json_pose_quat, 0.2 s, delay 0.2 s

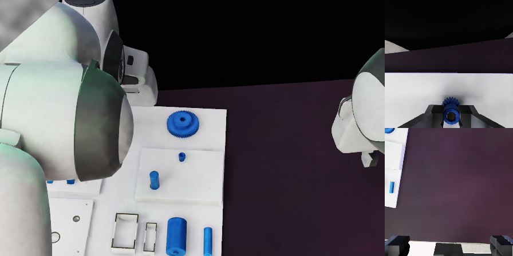R 325 -255 303, -4 0 -100, -1 -100 0, 78. L 677 139 31, 0 0 -100, -19 -98 0, 14. Camera -113 78 968, 61 -8 -79, -13 -99 0
{"right": {"position": [0.325, -0.255, 0.303], "rotation": [0.001, 1.000, -0.006, -0.018], "gripper": 0.078}, "left": {"position": [0.677, 0.139, 0.031], "rotation": [0.000, 0.996, -0.094, 0.000], "gripper": 0.014}}

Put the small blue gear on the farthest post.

{"left": {"position": [0.677, 0.137, 0.043], "rotation": [0.000, 0.996, -0.094, 0.001], "gripper": 0.029}}
